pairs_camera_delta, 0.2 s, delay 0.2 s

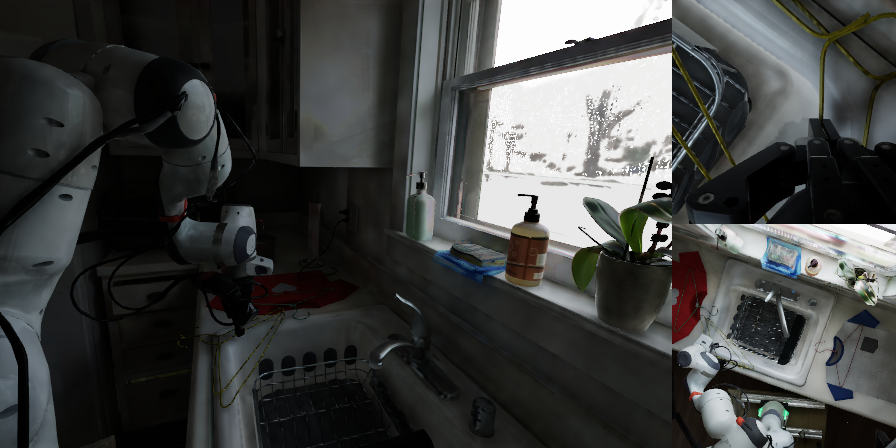R -259 288 882, -4 97 22, -82 -16 54, 4. Camera 517, 3 -98 -22

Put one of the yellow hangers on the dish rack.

position x=+1 y=-15 z=-5 grip=-4
